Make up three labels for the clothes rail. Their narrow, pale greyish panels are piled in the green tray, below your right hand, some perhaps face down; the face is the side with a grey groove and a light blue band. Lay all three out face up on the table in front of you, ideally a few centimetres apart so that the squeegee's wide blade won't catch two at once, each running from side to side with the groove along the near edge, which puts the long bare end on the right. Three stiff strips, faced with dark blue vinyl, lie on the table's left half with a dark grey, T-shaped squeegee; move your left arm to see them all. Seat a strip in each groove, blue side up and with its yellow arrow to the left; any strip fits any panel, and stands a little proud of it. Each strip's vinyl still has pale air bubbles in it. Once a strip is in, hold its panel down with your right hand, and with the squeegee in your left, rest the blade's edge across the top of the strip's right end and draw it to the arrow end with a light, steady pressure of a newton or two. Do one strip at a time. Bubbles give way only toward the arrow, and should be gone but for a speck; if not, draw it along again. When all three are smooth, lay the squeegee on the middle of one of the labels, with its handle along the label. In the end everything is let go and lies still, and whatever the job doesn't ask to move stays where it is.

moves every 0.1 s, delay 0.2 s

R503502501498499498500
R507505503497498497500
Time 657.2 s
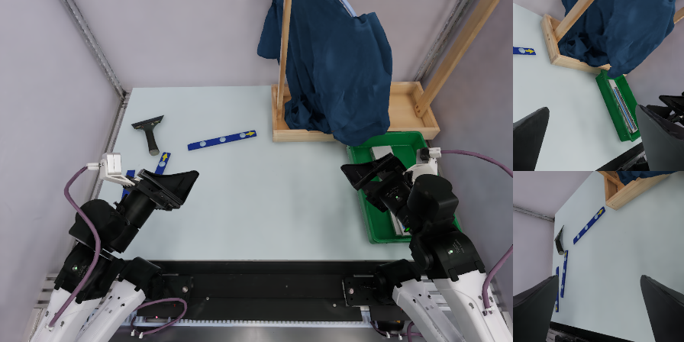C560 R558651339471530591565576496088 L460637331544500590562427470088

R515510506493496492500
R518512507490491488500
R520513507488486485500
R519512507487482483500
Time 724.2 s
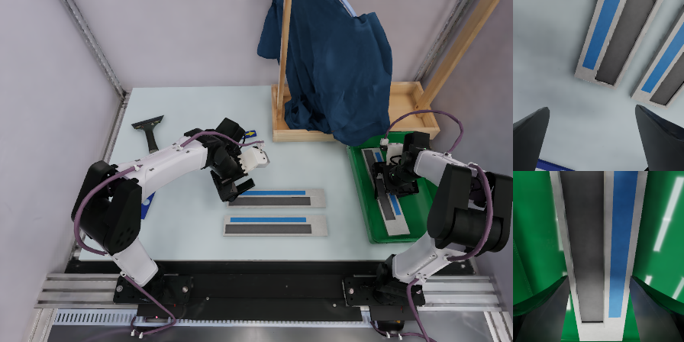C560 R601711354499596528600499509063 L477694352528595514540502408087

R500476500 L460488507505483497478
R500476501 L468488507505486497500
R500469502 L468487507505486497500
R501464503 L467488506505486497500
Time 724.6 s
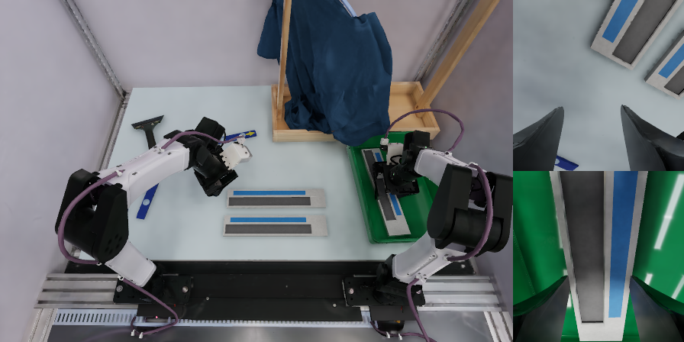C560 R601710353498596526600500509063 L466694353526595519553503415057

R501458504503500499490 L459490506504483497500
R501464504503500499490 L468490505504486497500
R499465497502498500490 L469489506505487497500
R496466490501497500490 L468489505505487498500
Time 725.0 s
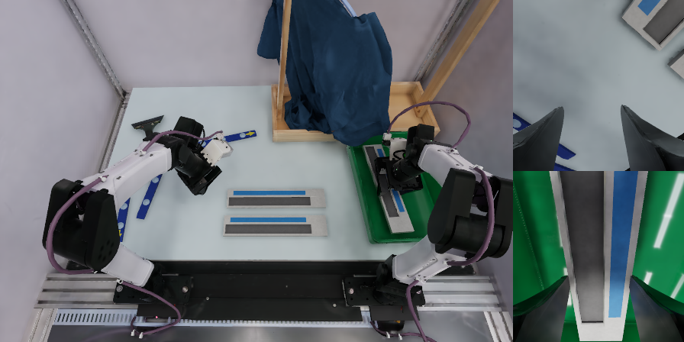C560 R601703354498596527600500509063 L455693354523594524565503424057

R494462486501496500490 L459490505505484498500
R496466491503496499490 L468489505505487498500
R493466485503491499490 L469490505505487498500
R489469476502487499490 L468490505505488498500
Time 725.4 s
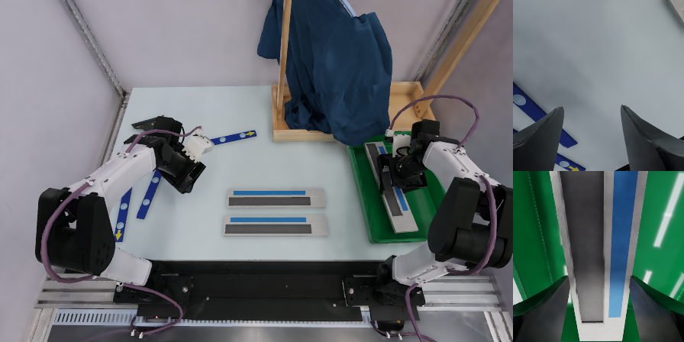C560 R600697351497597526599500510063 L443693355520594528576504435057

R485467468501483499490 L459491505504485497500
R487473473501486500490 L467490505505488498500
R481482473499485500490 L470490505505489498500
R476490473497484500490 L471490506505489497500
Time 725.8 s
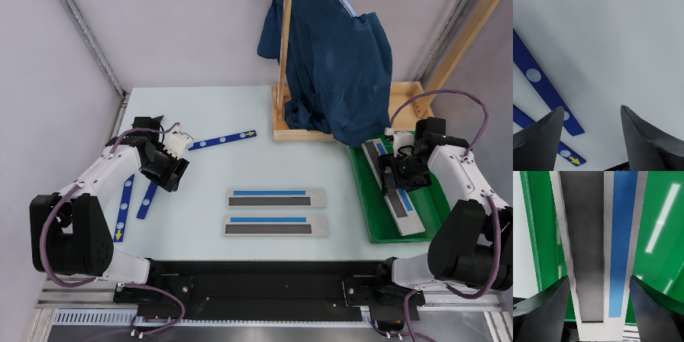C560 R597688347495596529598499520063 L432693355515594532585504448057

R469492471497481500490 L461490506505486497500
R477491477499486500490 L468490506505489498500
R473494483500486500490 L471491508506490498500
R467500489499486500490 L472492510506490498500
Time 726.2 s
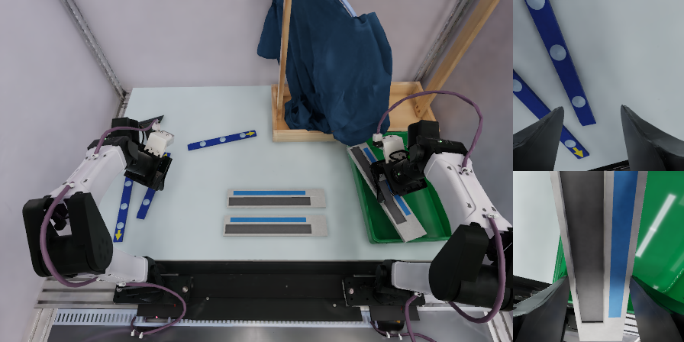C560 R589684340490596527593499538063 L418693355510593534593503464057

R458505490498483500490 L464494511506487498500
R455505492499484500490 L461499511505484498500
R457505495500486500490 L465502513506484498500
R458505499501487500490 L469502515506484498500
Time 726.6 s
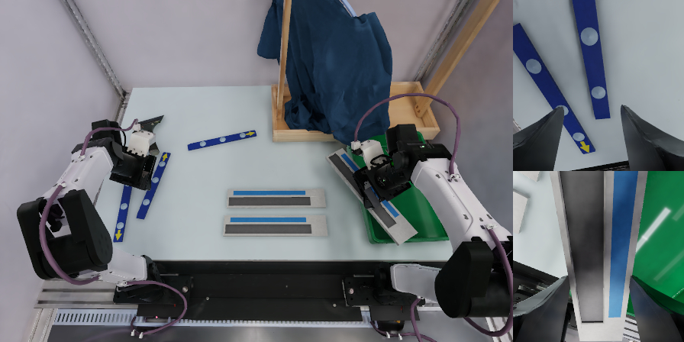C560 R578685338486596524585500553063 L410694355507593536596503474057

R472504501502492499490 L478498515507488499500
R472506503501493499490 L479500514506488499500
R470506503501492499490 L478502513506487499500
R461507503501488499490 L474506512506485499500
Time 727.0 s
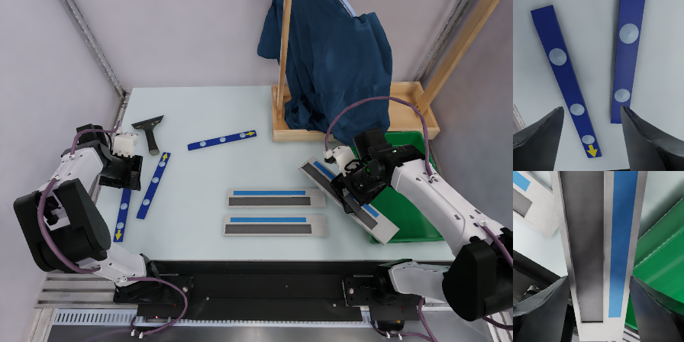C560 R564687336480596520574501567063 L401697356502593538599502489057

R471504504502492499490 L479504510505487499500
R470501507504492499490 L484502509504490500500
R467499510505491500490 L488501507504492500500
R458500511505488500490 L487501506503492501500
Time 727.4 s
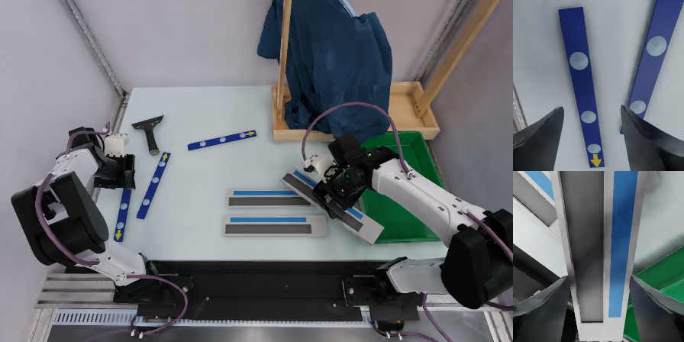C560 R554691334479597515565503576063 L396700357499592540600501499057

R467497512505491500490 L489501504503493501500
R468497520505491501490 L492500503502495501500
R468497526505489501490 L495498503502497500500
R466498528505487501490 L496497503502497500500
